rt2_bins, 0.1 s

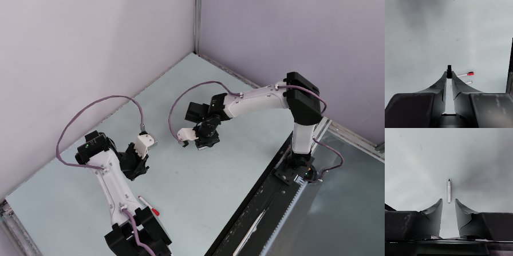R 321 -137 46, 10 22 -97, 91 -42 0, 35. L 406 127 124, -18 -58 -79, -98 15 11, 12. Camera 110 202 834, 33 -38 -86, -76 -65 0

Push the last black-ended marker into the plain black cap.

0 128 128 124 128 127 128 155 128 128 128 128 128 128 255
